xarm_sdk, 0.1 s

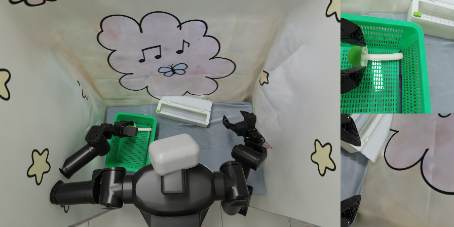R 379 -345 233, 79 19 -58, 24 -97 1, 92. L 338 238 110, 22 -32 -92, -95 13 -27, 39. Camera 18 -1 1388, 31 0 -95, -4 -100 -1
right.set_servo_cartesian([379.2, -344.9, 232.7, 179.1, -54.6, 14.5])
right.set_gripper_position(850)
left.set_servo_cartesian([338.4, 237.8, 110.2, -163.6, -16.1, -102.5])
left.set_gripper_position(359)

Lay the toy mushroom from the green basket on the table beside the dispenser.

left.set_servo_cartesian([344.3, 222.6, 79.1, -163.5, -16.5, -102.9])
left.set_gripper_position(347)
